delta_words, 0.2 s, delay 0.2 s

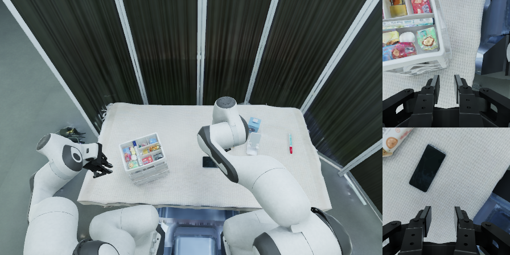R 120 922 508, 2 100 -1, 45 -2 -89, 30. L -406 956 422, 38 92 9, 16 3 -99, 20. Camera 1243, -1 83 56, 100 2 0

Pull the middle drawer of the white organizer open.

R left 69 down 2 away 21 tipnear 1 ccw 15 tipleft 1 L left 47 down 31 near 33 tipaway 2 ccw 4 tipright 13
